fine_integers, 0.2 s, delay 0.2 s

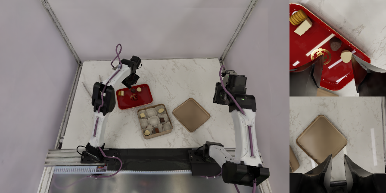R 247 -339 250, 66 -9 -75, -13 -99 0, 23. L 457 132 77, 27 24 -93, 80 -59 8, 53. Camera -164 13 974, 51 3 -86, 0 -100 -3
24675,-33865,25046,28844,-1910,11007,2265,45744,13158,7697,-26684,-13785,-5364,5268

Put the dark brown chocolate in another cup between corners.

24683,-33866,25056,28830,-1898,11035,2300,45751,13226,3696,-26421,-13449,-4773,4411
